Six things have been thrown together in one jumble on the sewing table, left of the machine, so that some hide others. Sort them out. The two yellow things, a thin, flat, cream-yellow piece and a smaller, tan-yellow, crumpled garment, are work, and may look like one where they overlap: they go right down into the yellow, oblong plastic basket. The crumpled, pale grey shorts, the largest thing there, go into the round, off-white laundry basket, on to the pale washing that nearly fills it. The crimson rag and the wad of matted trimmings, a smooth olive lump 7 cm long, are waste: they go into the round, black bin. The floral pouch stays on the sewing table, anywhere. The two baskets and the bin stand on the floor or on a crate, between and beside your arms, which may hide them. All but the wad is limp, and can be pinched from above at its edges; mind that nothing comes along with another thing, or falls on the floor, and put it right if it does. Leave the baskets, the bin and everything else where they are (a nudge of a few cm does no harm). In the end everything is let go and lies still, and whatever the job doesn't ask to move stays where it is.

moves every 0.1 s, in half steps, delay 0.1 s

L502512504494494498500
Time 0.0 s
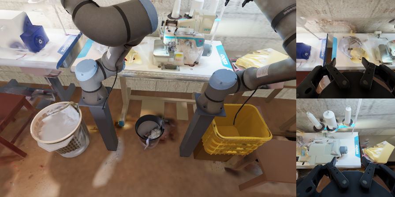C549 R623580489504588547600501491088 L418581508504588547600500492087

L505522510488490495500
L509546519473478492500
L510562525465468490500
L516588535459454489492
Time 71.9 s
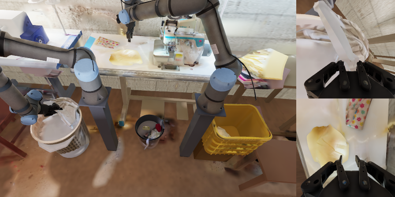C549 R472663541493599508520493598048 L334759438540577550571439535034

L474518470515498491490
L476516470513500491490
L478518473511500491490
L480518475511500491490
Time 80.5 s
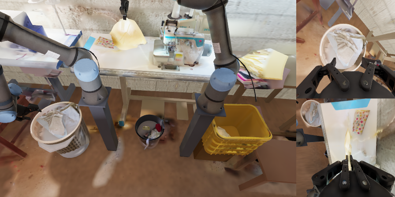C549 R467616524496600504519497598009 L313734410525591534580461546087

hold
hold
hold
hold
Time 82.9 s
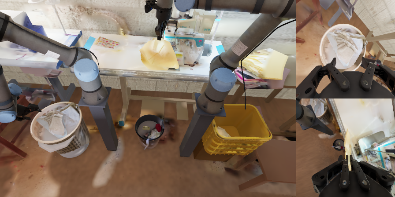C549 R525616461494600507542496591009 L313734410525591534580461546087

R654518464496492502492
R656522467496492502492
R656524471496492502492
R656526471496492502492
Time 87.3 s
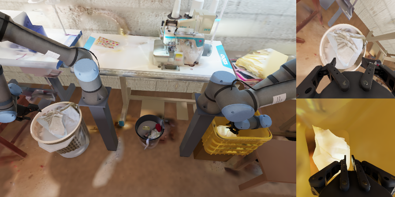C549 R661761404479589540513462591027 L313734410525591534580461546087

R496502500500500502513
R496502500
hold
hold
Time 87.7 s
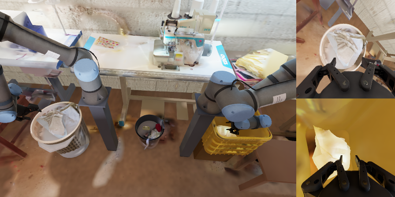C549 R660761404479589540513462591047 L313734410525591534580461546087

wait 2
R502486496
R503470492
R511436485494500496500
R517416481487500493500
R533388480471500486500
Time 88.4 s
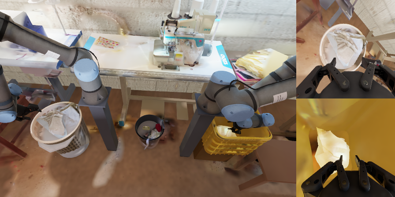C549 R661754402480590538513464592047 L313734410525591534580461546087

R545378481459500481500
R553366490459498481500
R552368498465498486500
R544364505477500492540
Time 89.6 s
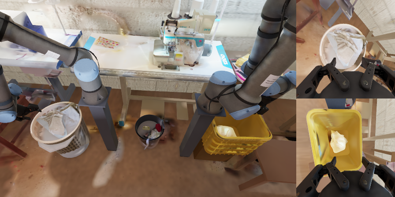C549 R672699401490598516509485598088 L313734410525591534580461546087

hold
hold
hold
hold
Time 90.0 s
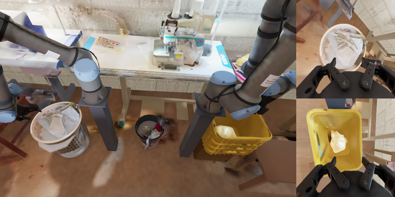C549 R672699401490598516509485598088 L313734410525591534580461546087

hold
hold
hold
hold
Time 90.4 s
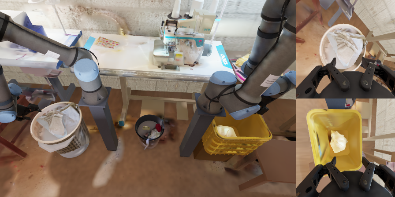C549 R672699401490598516509485598088 L313734410525591534580461546087

hold
hold
hold
hold
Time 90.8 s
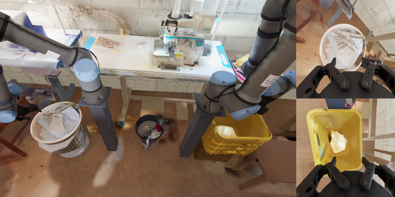C549 R672699401490598516509485598088 L313734410525591534580461546087

done
